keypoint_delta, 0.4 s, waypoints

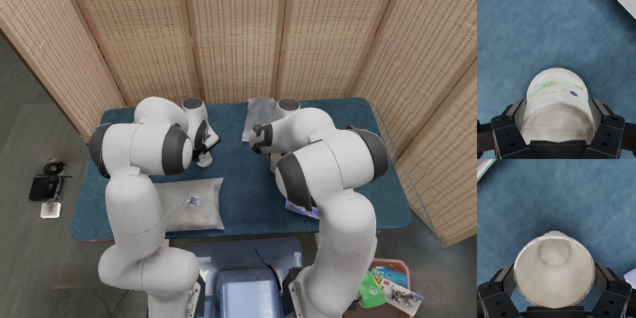R 160 1029 659, 0 100 0, 74 0 -68, 72. L -165 1069 703, 0 100 0, -69 0 -73, 62. Camera 1121, -1 84 54, 100 1 0

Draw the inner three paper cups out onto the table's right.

R502500499488499508506501491 L498500500489501483519499517
